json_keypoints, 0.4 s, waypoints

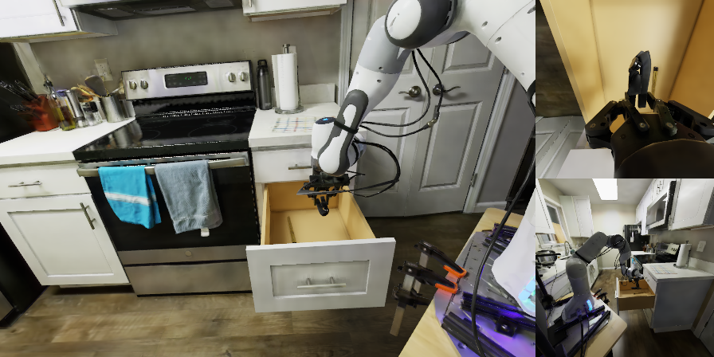R 601 -113 -237, 10 -9 -99, 69 72 1, 43. Camera 59 607 321, 69 -58 -44, -67 -74 -7
{"arm": {"points": [588.4, -102.2, -117.9, 579.0, -135.8, -237.0, 622.7, -90.0, -236.6]}}

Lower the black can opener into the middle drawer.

{"arm": {"points": [603.7, -103.1, -234.3, 608.8, -124.9, -352.7, 624.9, -108.1, -352.8]}}
